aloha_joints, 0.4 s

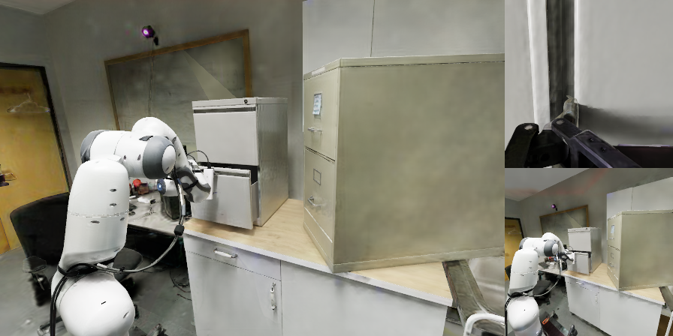R joints -7 15 33 -111 -131 147 41, 721 261 268, 97 2 -25, -25 -3 -97, 88. Camera -173 -551 640, 81 54 -24, 54 -84 -5
[-0.131, 0.266, 0.569, -1.946, -2.279, 2.569, 0.711, 1.00]

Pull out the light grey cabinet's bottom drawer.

[-0.143, 0.158, 0.585, -2.125, -2.311, 2.590, 0.823, 1.00]
